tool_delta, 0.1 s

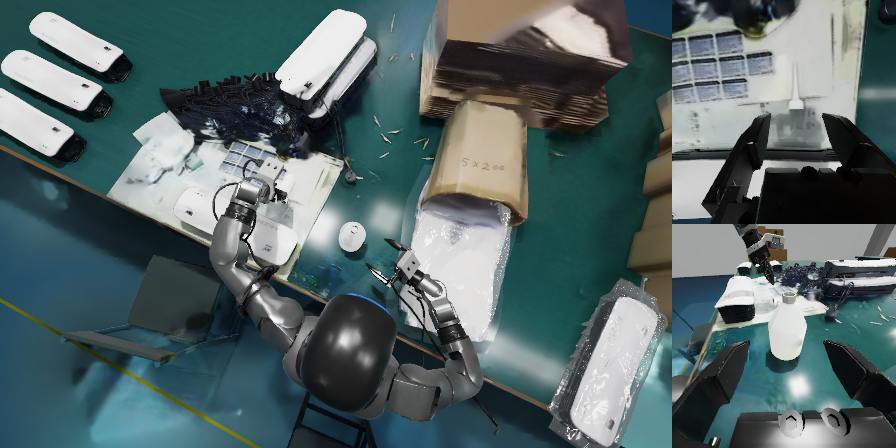R 117 804 152, -76 22 61, 63 2 78, 80. L -176 818 336, 16 92 35, 90 1 -43, 58. Camera 917, 0 96 28, 100 0 0

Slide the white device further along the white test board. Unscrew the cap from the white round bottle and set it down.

R501503498499500499501 L504498495500502498499
